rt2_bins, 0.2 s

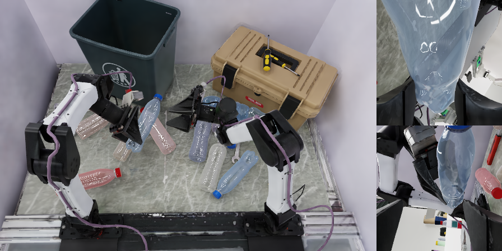R 322 40 203, 16 98 12, 2 12 -99, 82. L 240 156 176, -21 -73 -66, -25 -61 75, 45. Camera -175 14 957, 52 -3 -85, -2 -100 3

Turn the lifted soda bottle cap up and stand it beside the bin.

0 128 128 128 128 128 128 20 129 123 131 122 132 130 253
